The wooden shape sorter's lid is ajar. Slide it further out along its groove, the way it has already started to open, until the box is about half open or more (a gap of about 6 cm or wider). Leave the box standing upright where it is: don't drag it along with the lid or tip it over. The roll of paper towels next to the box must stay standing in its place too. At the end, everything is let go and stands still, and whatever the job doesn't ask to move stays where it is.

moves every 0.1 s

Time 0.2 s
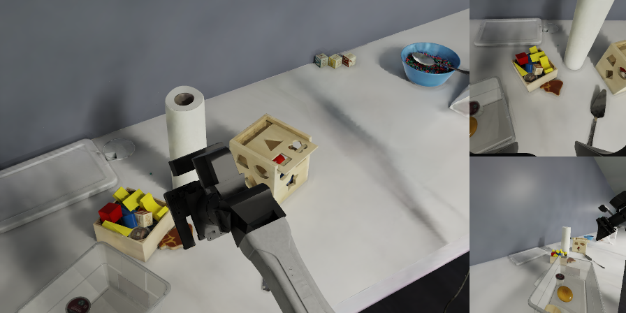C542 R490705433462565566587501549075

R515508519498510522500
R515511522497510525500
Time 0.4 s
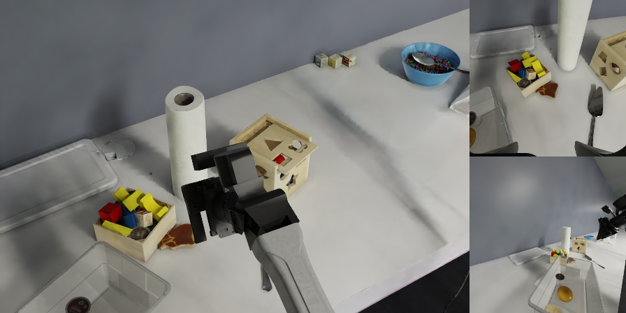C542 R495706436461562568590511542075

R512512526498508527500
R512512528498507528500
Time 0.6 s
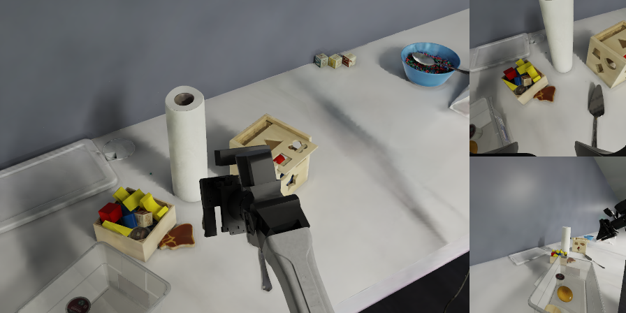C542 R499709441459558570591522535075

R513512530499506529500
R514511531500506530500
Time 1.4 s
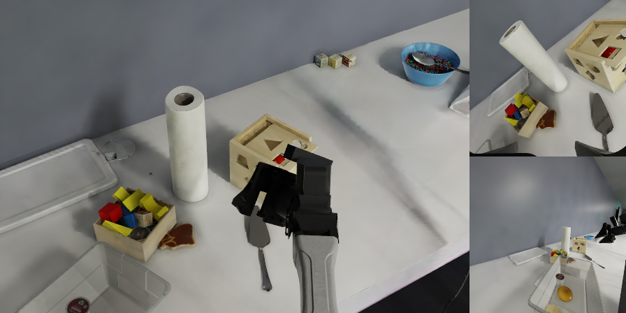C542 R511714456451538579578559521075

R513518523497503519500
R517521526497505520500
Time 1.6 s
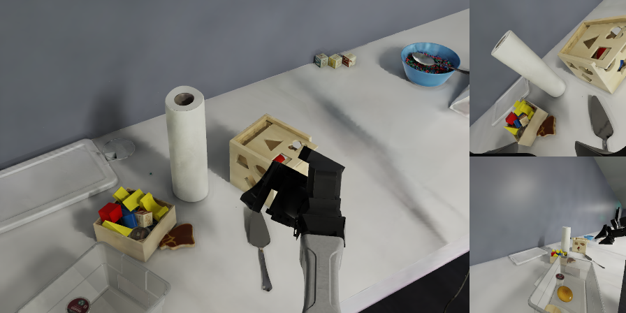C542 R515717460451534580573566517075

R517519527498505522500
R514517523499504519500
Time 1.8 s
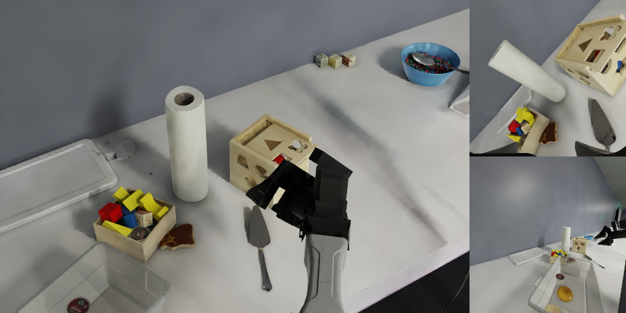C542 R517719464451530582567572514075

R518519525498506521500
R518519527498506523500
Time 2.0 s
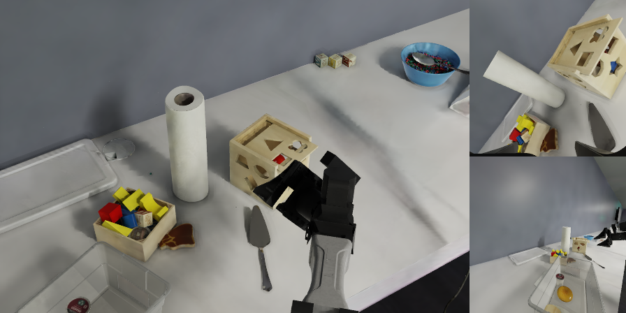C542 R520721468452525584561578511075

R515516522498505519500
R518519524497506521500
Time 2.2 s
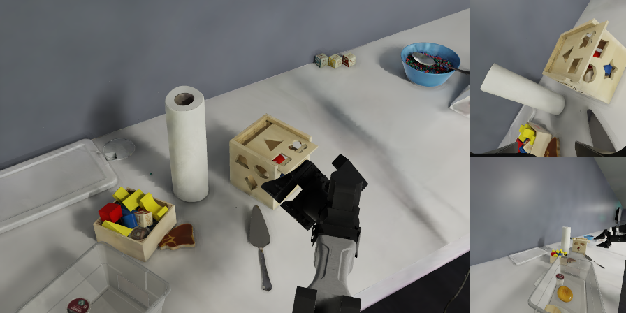C542 R524723472453522586554584508075

R519519526498507523500
R514515520499505519500
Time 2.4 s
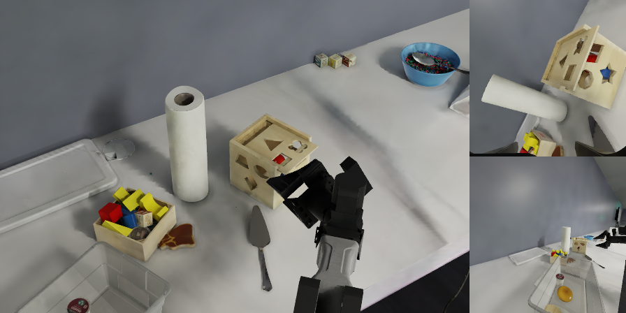C542 R526725476455517587546589506075

R515519521497506520500
R514516521498507521500
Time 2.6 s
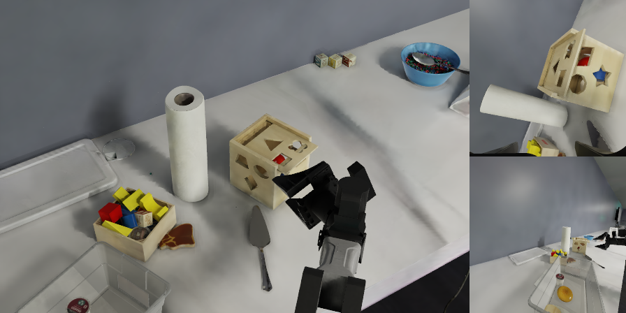C542 R528727480456514589538592505075

R513513518498506518500
R514517517497507519500
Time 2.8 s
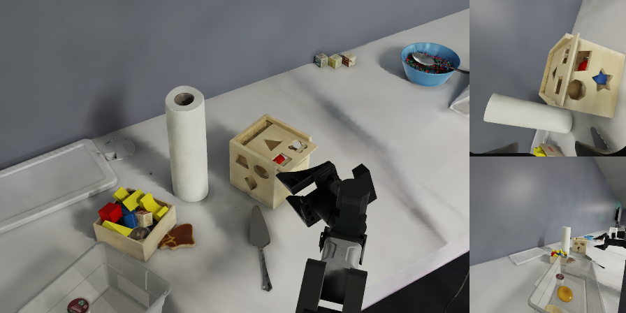C542 R530727483457510590530595504075

R513516516497507518500
R512516516497507517500
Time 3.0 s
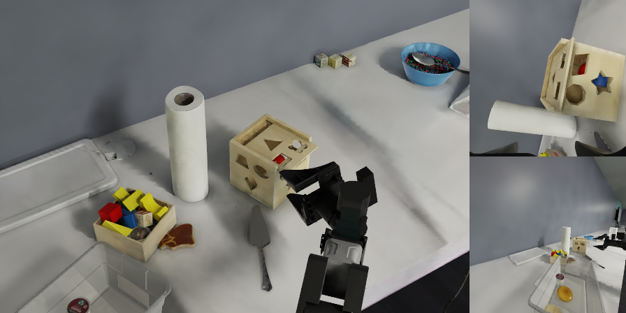C542 R531728485458507591523597504075

R511517513496507515500
R511516511496507514500
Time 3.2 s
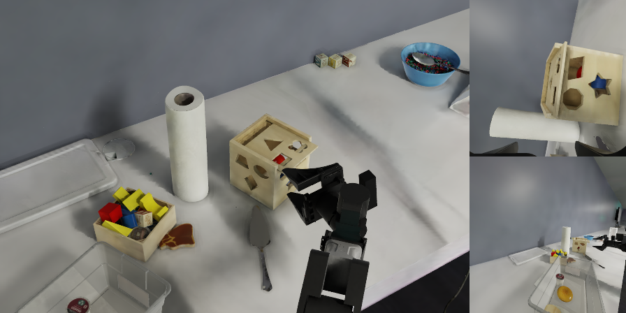C542 R532729487460505592517599502075

R510515510496507513500
R509517510496506513500
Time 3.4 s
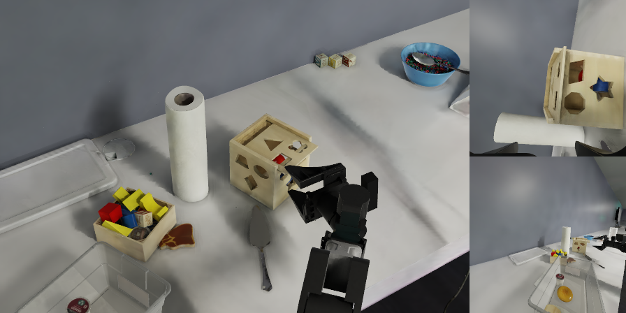C542 R533728489463502593512599503075

R508519509495506513500
R507520509495506513500
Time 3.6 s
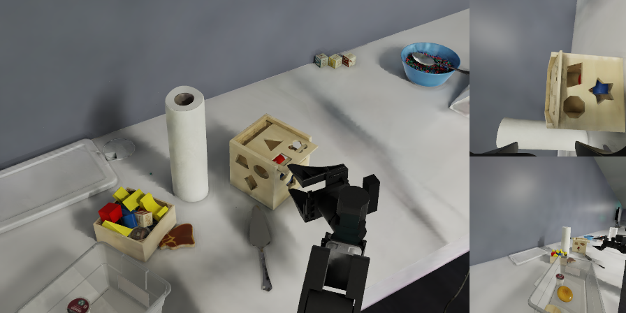C542 R534728490465501594507600502075

R505519508495505511500
R504519505495504508500
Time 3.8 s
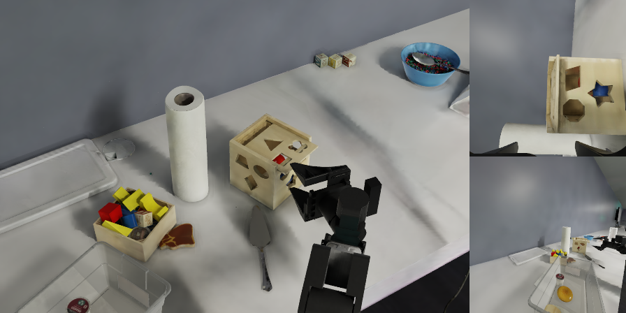C542 R535729491467499594503600502075

R503519503495503505500
R502518501495502504500
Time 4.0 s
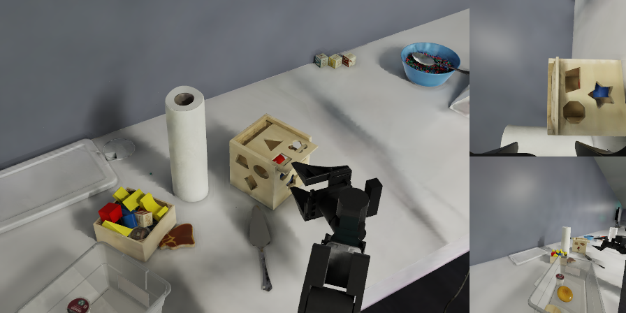C542 R535728492468499595502600502075

R501519501495501503500
R501520501495501503500
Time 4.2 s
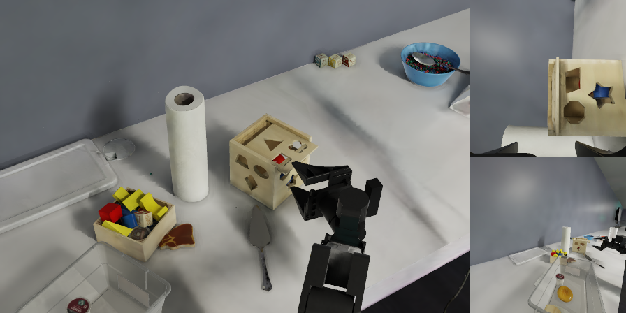C542 R536728492468499595501600502075

R501520501495501503500
R500519500495501502500
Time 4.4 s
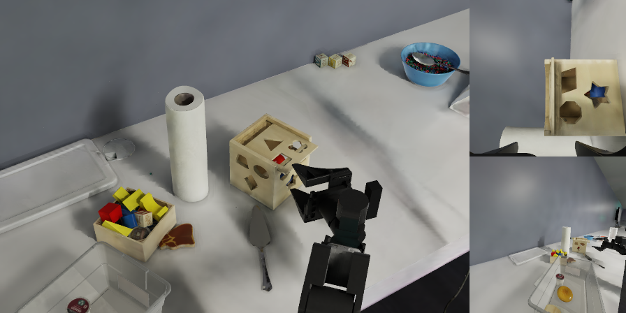C542 R536731492469500595500600500075

R500513500496500502500
R500505500
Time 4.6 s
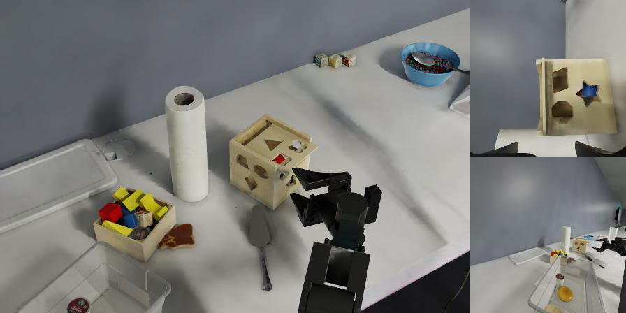C542 R536733492469502595499600498075

hold
hold
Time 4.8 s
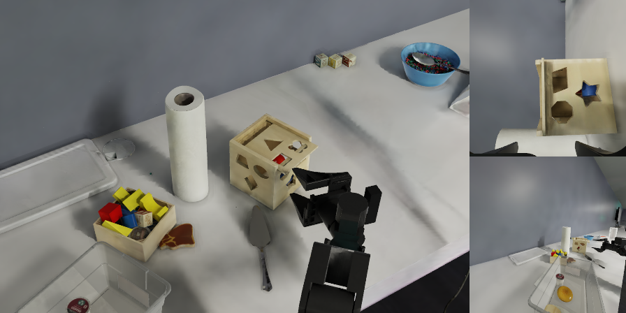C542 R536733492469502595499600497075

hold
R497500510
R495500521
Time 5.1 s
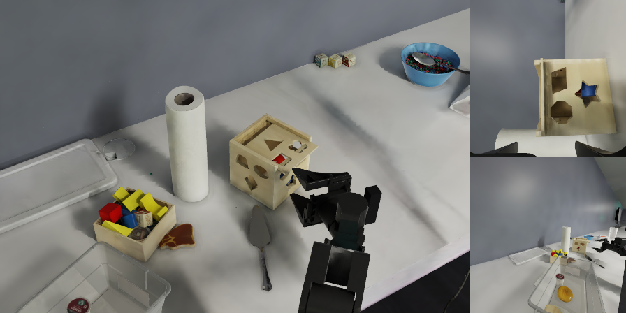C542 R536734493469503595499600497075

R494498527
R494495528
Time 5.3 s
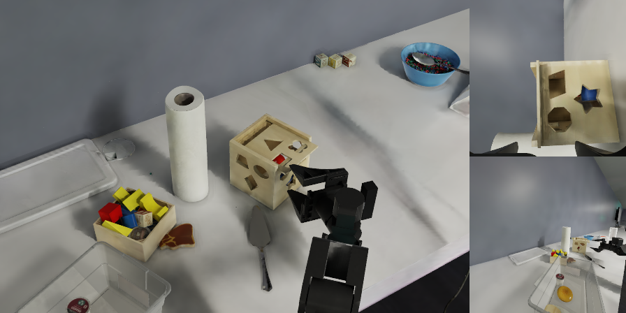C542 R534735497468503595499600497075

R495494521501501499489
R498494517501501500489
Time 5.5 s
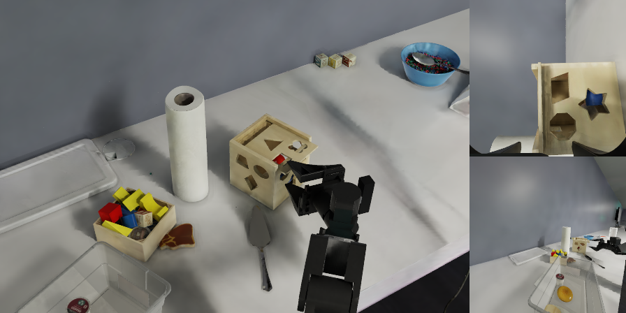C542 R533734500468502595499600497063

R499496511500501500460
R500497507500501500460
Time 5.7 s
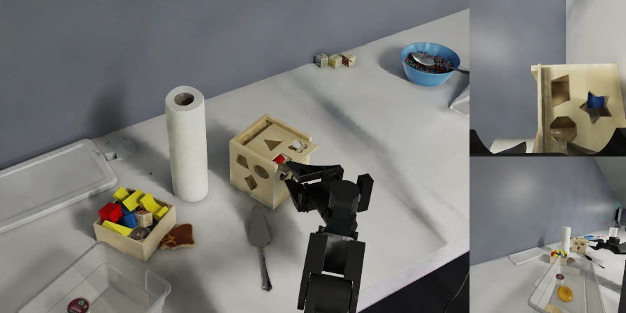C542 R533734501468502595499600497042

R500496504500501500460
R500495503500501500470
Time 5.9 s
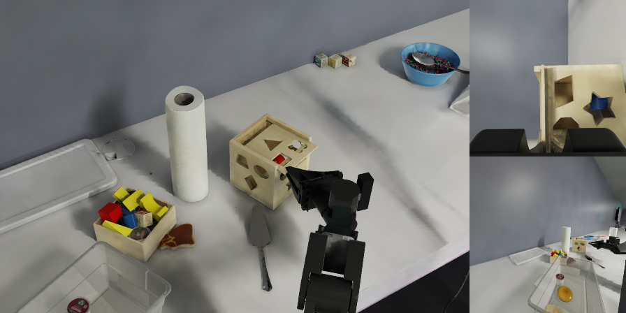C542 R533733502468500595499600499007

R500500503499501500491
R500504502
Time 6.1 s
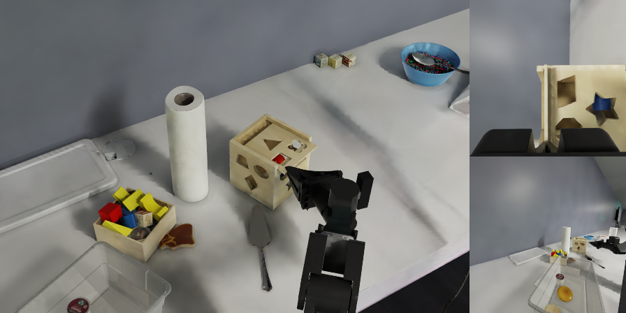C542 R533732502468500595499600500003

R501504502
R501504502
R503503499
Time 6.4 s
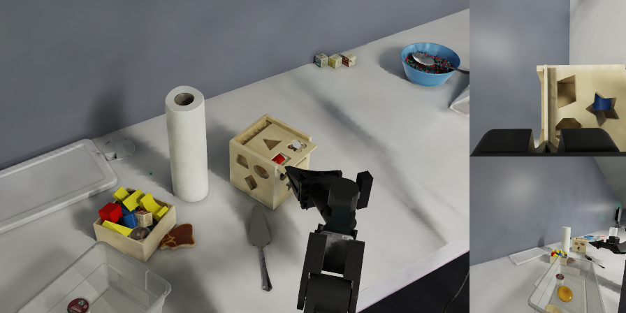C542 R533732502468500595499600499003

R507502496
R512501491
R515501486
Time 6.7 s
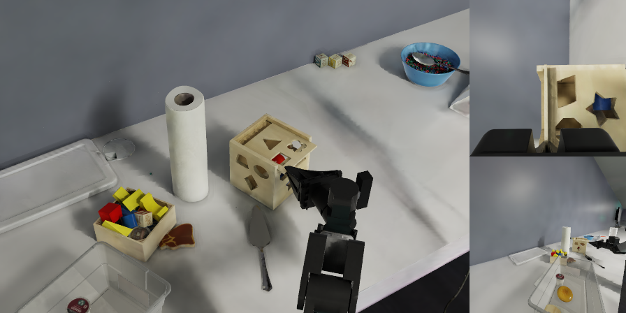C542 R533732502468500595499600499003

R519501482
R522500479
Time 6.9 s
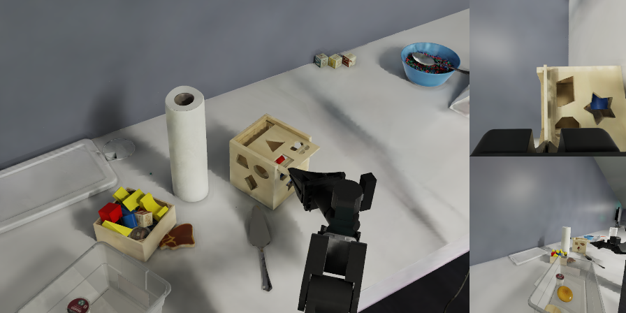C542 R535732500469501595499600499003

R518500483
R516499485
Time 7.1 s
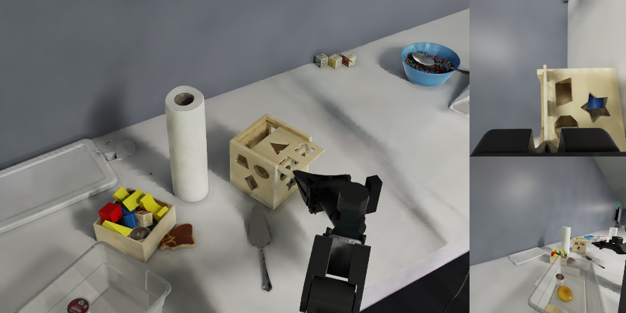C542 R537732498468501595499600498003

R514499486
R514498485
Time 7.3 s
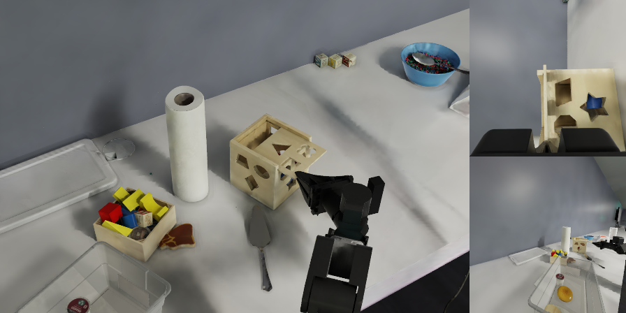C542 R539732497468501595499600498003

R514498486
R513498486
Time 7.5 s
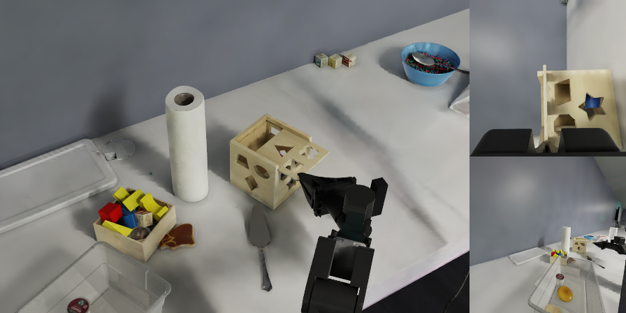C542 R540732496468502595499600498003

R513498487
R513499486
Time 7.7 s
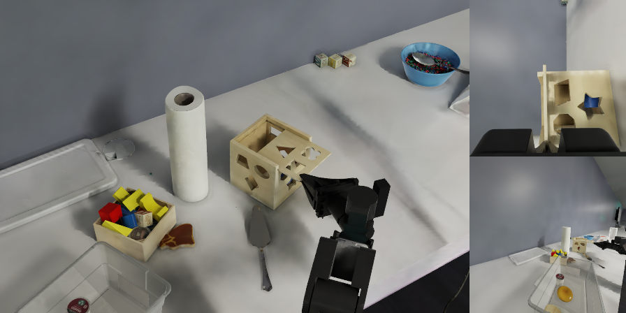C542 R541732495468502595498600498004

R512498487
R509498489
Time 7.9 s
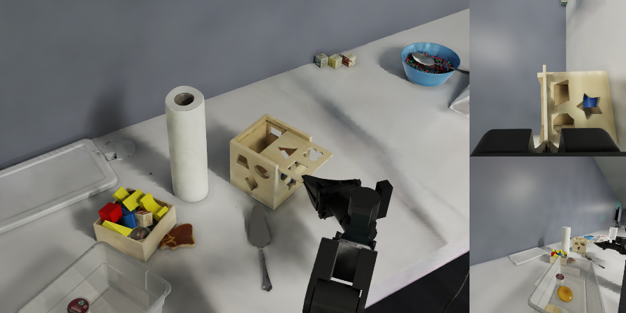C542 R542732494468502595498600497004

R507498491
R506498492
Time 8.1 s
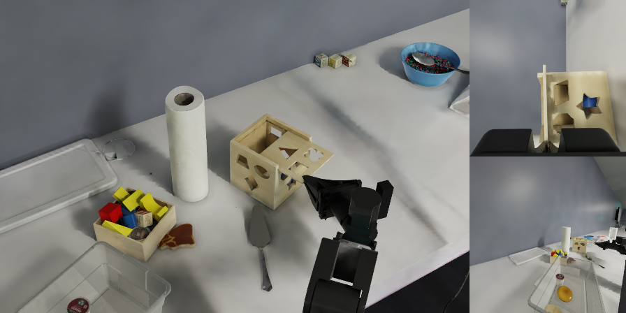C542 R542732494468502595498600497004

R506498492
R506498492
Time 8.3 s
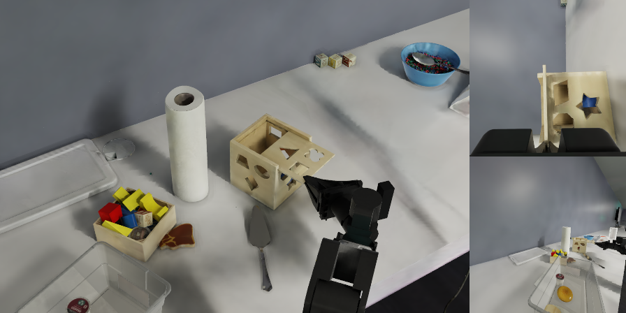C542 R543732494469502595498600497004

R505498494
R502498496
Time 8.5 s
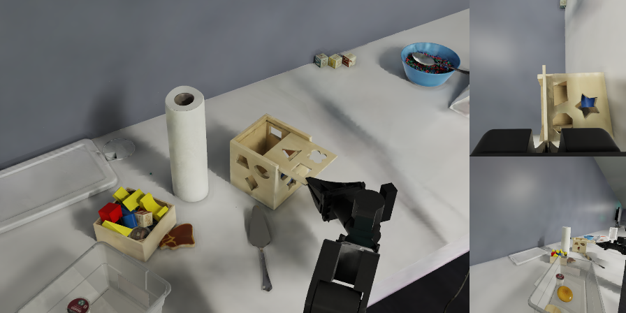C542 R544732493469502595498600497004

R499498498
R498498499
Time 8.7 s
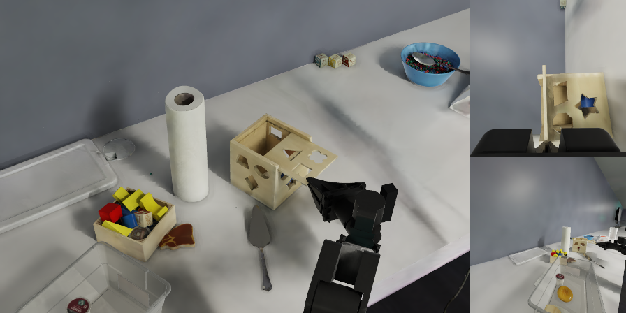C542 R544732493469502595498600497004

R498498500
R498498500
R498498500
R498498500
R499498500
hold
R499498500
hold
R499499500500499499540
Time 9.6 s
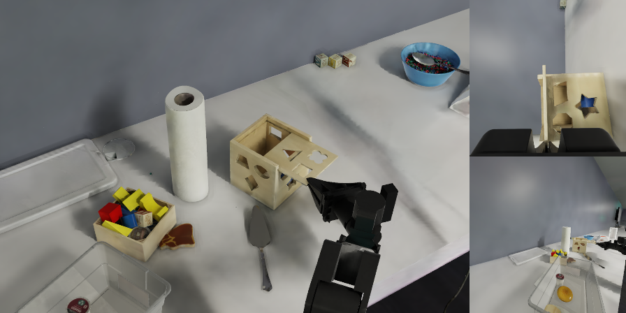C542 R544733492469502595498600497007

R499499500500499499540
R499498500500499499535
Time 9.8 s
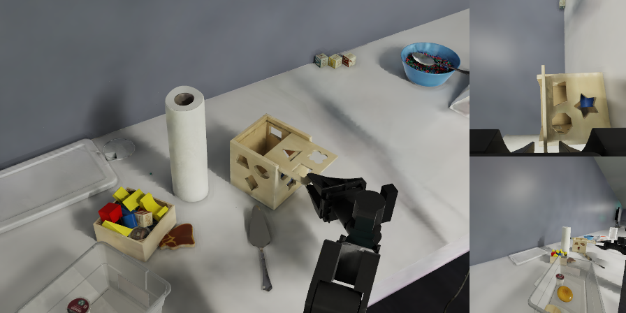C542 R544733492469503595498600496040

R499498500501499499513
R499497500
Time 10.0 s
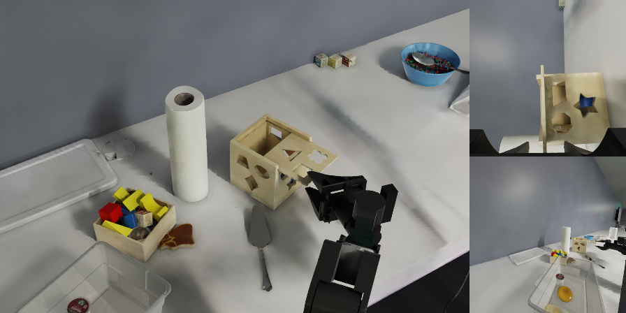C542 R544733492469503595498600496045

R499497500
R499497500
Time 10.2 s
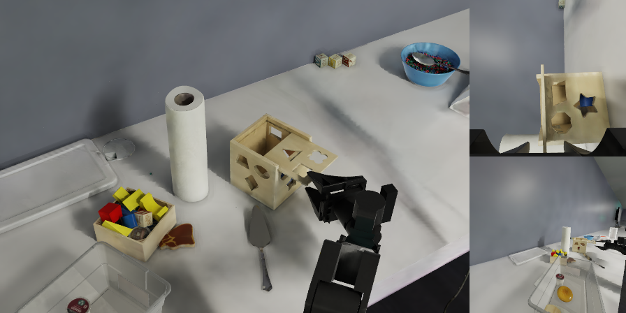C542 R544733492469503595498600496045

R500497501
R504494496501500500530
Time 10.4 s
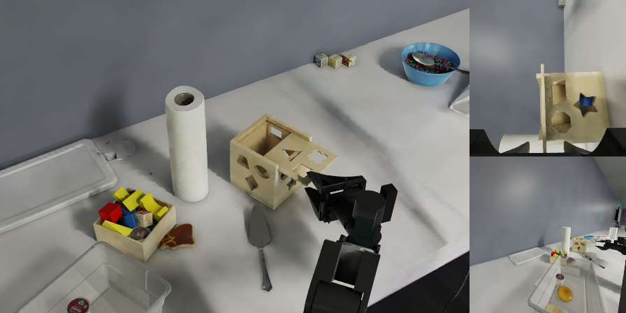C542 R544733492469503595498600496051

R509492492501500500530
R516489484501501500518
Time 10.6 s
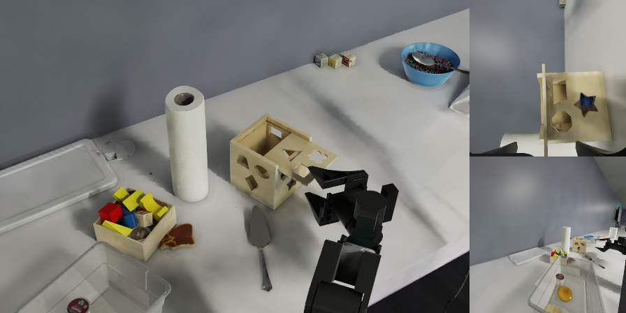C542 R545732491468502595499600497076

R522488476
R523486471
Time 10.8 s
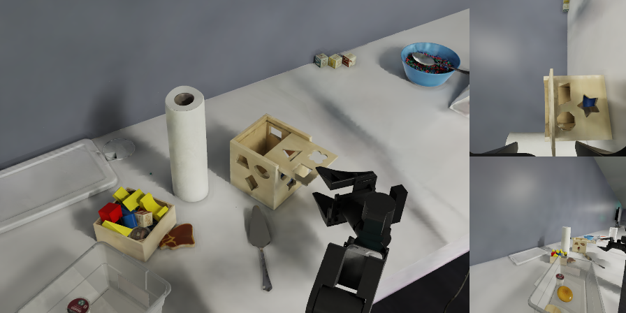C542 R549729488470501595499600499075

R519486471
R514489475
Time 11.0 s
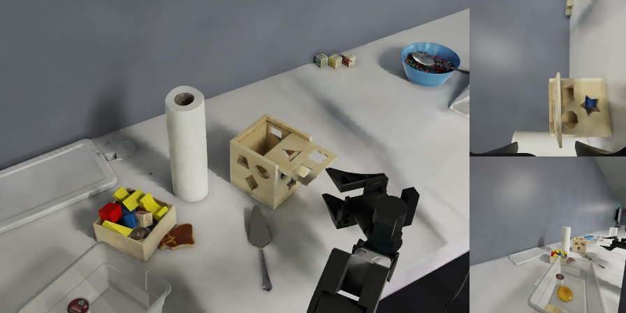C542 R553726484471500596500600500075

R510481475498498501500
R509474474497498502500
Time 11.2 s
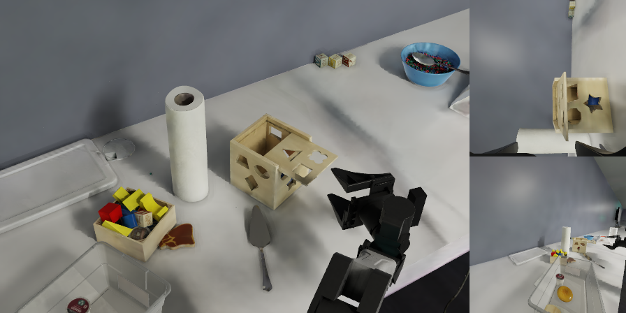C542 R555722480470500595500600500075

R506480480497498502500
R503489489498499502500
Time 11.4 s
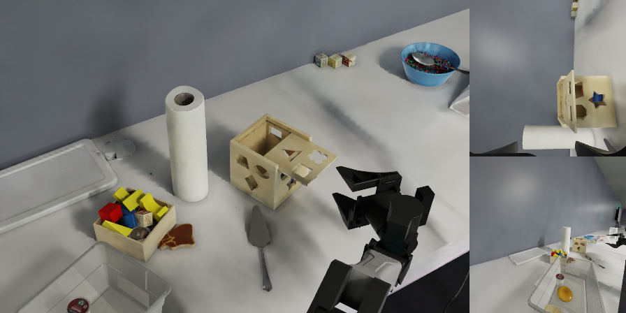C542 R557718476470500595500600500075

R500500497497499502500
R500505501497499502500
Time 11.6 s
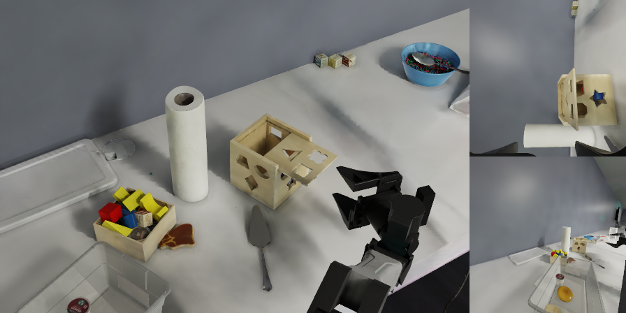C542 R556718476469500595499600499075

R500503501497499502500
R501502501
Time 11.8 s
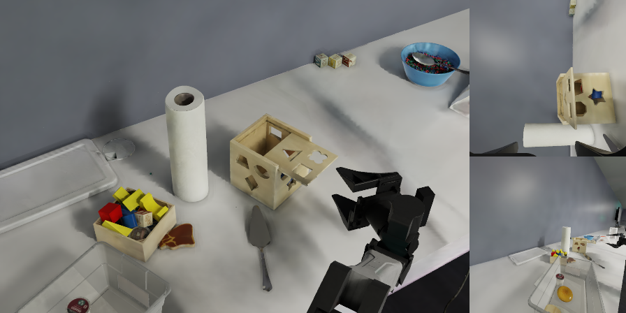C542 R556718476469502595498600498075

R501501502
R502499502
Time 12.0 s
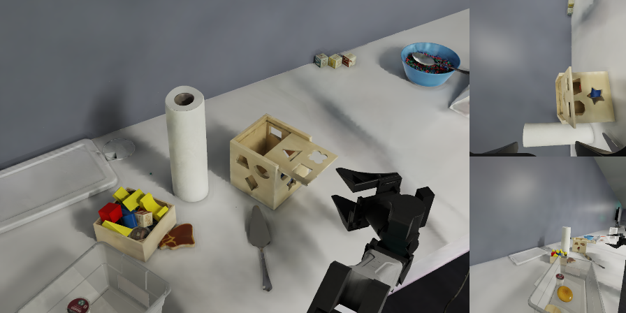C542 R556718476468502595498600497075

R502499502
hold
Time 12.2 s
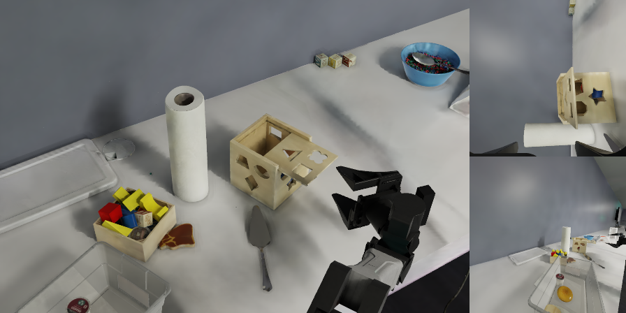C542 R556717476468502595498600498075

R501503501
R501503501
R501503501
R501503501
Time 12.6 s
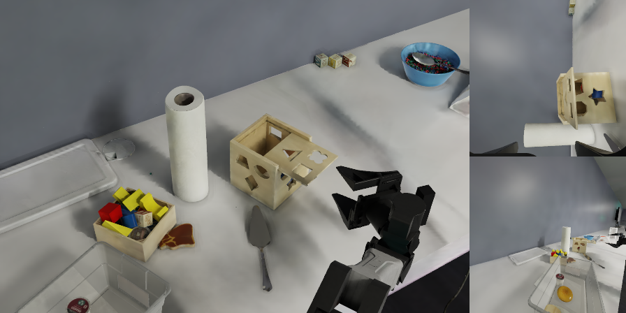C542 R556718476468502595498600497075

R501502500
hold
